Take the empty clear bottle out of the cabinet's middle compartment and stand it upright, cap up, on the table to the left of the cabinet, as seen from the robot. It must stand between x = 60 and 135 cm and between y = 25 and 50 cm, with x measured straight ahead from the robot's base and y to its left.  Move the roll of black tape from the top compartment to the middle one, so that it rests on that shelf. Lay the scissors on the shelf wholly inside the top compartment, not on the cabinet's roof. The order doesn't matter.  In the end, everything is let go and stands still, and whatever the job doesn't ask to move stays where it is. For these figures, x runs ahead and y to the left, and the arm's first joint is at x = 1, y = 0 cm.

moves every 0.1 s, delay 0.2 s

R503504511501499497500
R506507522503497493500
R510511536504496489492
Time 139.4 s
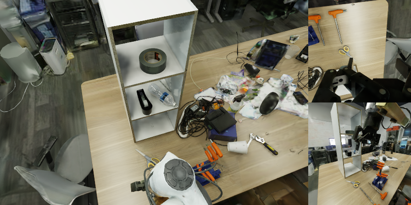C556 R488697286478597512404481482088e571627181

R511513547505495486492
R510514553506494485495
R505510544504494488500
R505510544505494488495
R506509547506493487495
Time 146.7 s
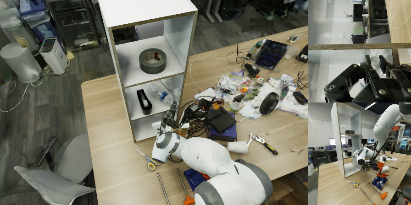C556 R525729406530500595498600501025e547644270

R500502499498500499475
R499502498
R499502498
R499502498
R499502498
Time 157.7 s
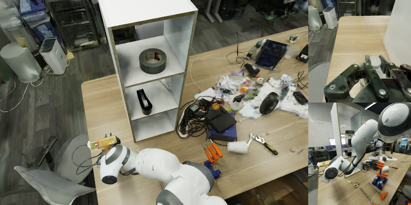C556 R423768375478546586597500524025e519668276

hold
R501500499500500500530
R501500499500500500530
R501500499500500500529
R501500499500500500520
R501500499500500500510
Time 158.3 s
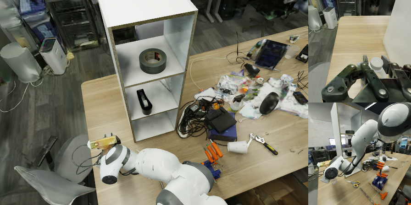C556 R423768375478546586597500524039e519669276

hold
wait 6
R502491495
R503483490
R507467483499502502500
R511453476498503503500
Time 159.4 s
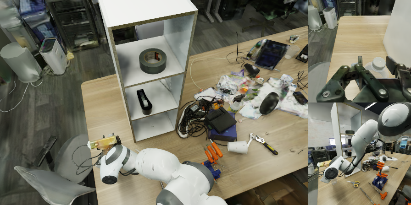C556 R423768375478546586597500525054e519667275

R519444474495509508500
R526441475493513512500
R533443478491517515500
R537447480491519517500
R538450481490520518500
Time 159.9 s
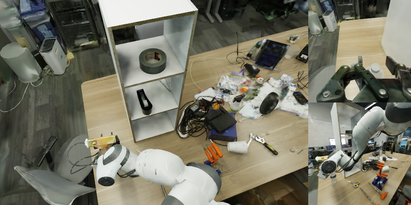C556 R425753370480547586598508518054e522657270

R538452481490520518500
R537452481489520519500
R535452481489520519500
R535452481489520519500
R534452481490520519500
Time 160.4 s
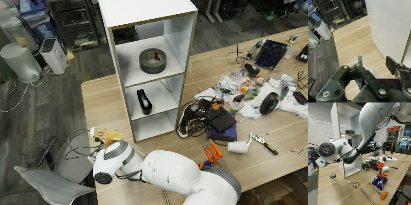C556 R435735366489553584595530494054e530643262

R533453482490520519500
R533455482490519519500
R533456484489519520500
R533457486489518520500
R533458489490518520500
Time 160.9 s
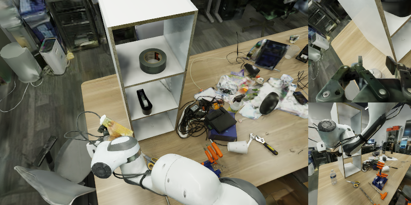C556 R444717362494561579581549467054e538632252

R532460490490517520500
R531462491490517520500
R530463493490516520500
R529463495490515519500
R529464497491514519500
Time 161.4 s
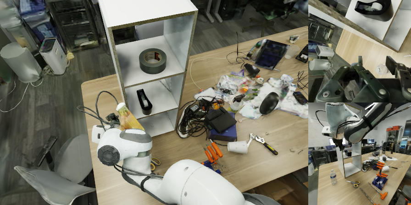C556 R454701361494569572555563445054e544626241

R528465500491514520500
R528467502491514520500
R528468504491513521500
R528469506492513521500
R528469508492512521500
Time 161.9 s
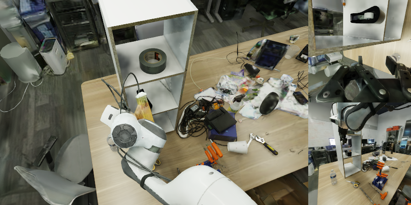C556 R463686363488574566524567430054e548622233

R527470509492512521500
R526470509492512521500
R524469510492512521500
R522468511492512521505
R521467511492511522505
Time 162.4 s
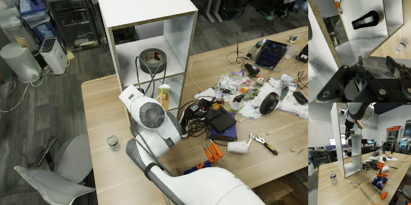C556 R473675367478575562494563422054e550621228

R521467511491511522500
R521468511491511521500
R520468511490511521500
R519469509490510521500
R518469509489510522500
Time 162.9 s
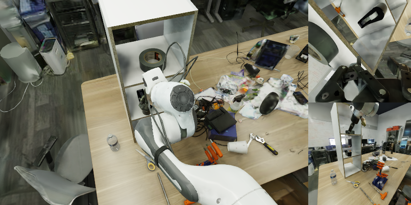C556 R484661374466571562460549422059e553620226

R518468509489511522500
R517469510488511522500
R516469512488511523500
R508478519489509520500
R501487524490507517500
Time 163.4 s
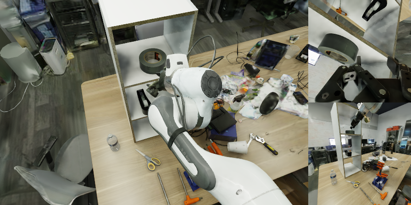C556 R493649380458565563437528428059e554620227

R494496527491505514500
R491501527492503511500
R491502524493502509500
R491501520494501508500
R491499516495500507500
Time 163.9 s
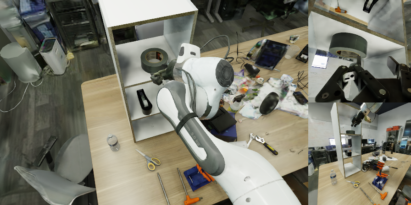C556 R497644386454562563426512434059e555621232

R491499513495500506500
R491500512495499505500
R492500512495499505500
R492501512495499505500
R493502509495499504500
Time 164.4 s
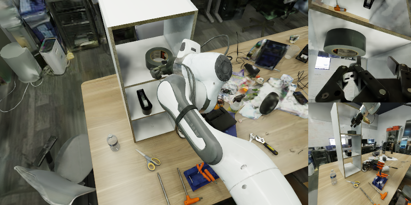C556 R497644392452561564423506436059e554623237

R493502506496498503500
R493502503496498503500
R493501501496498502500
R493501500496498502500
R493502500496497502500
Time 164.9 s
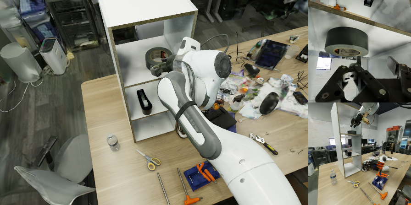C556 R497644395452560564422503438059e554624240

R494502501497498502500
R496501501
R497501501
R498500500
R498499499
